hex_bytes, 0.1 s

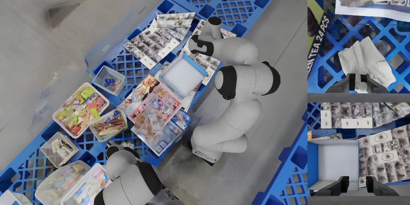R 313 1008 642, -2 100 -1, 71 2 70, 32. L -209 1171 -17, -1 100 0, 78 1 -63, 9. Camera 1235, 0 96 27, 100 0 0

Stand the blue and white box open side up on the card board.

8008008008008008009827FF800817800800800FFF
